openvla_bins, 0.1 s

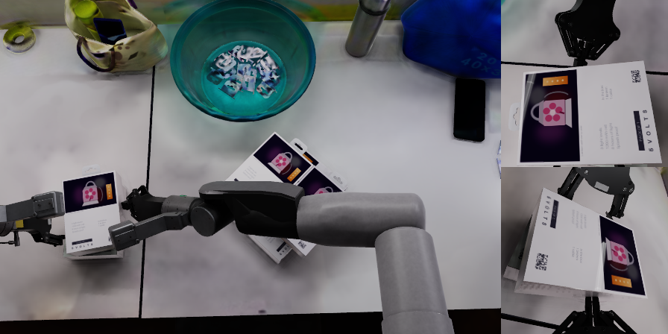R -273 83 972, -80 -2 60, -15 -96 -24, 0. L -408 113 955, 38 10 92, 19 97 -18, 69. Camera 1021, 0 -32 -95

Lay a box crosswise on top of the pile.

128 127 126 128 128 128 0 128 127 126 128 129 129 255
